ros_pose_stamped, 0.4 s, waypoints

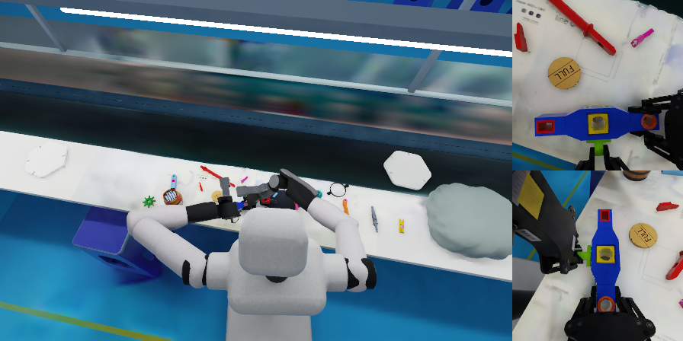R 369 135 34, -14 63 -77, 98 21 0, 28. L 307 189 38, 16 4 -99, 21 -98 0, 14. Camera -113 34 1297, 47 3 -88, 2 -100 -2
right_pose: {position: {x: 0.3690, y: 0.1349, z: 0.0336}, orientation: {x: -0.589, y: -0.732, z: -0.215, w: 0.266}}
right_gripper: {position: 0.0279}
left_pose: {position: {x: 0.3069, y: 0.1895, z: 0.0378}, orientation: {x: -0.991, y: -0.104, z: -0.083, w: 0.009}}
left_gripper: {position: 0.0136}

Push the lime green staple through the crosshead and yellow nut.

right_pose: {position: {x: 0.3688, y: 0.1338, z: 0.0325}, orientation: {x: -0.590, y: -0.732, z: -0.214, w: 0.266}}
right_gripper: {position: 0.0000}
left_pose: {position: {x: 0.3111, y: 0.1900, z: 0.0374}, orientation: {x: -0.992, y: -0.104, z: -0.077, w: 0.011}}
left_gripper: {position: 0.0000}
